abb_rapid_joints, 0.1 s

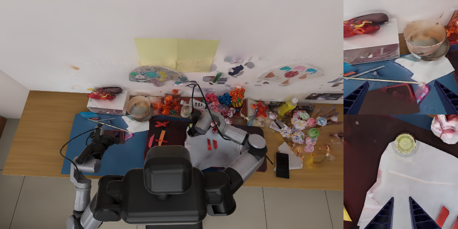R joints -55 -60 57 -109 -72 78 -47, 334 -185 50, 5 12 -99, 26 -96 -11, 25. L joints 24 35 27 -142 55 58 97, 349 325 180, 80 -20 -56, -25 -97 -1, 103. Camera 7 -46 1308, 35 1 -94, -3 -100 -2
T_ROB_R: MoveAbsJ [-55.0,-60.2,56.5,-108.7,-72.3,78.4,-47.1], vmax, fine, tool0;
T_ROB_R: g_MoveTo 25.0;
T_ROB_L: MoveAbsJ [24.1,35.4,27.3,-141.7,55.3,58.4,96.9], vmax, fine, tool0;
T_ROB_L: g_MoveTo 103.4;

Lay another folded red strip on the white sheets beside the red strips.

T_ROB_R: MoveAbsJ [-62.6,-49.3,61.5,-95.7,-74.5,77.2,-55.8], vmax, fine, tool0;
T_ROB_R: g_MoveTo 24.5;
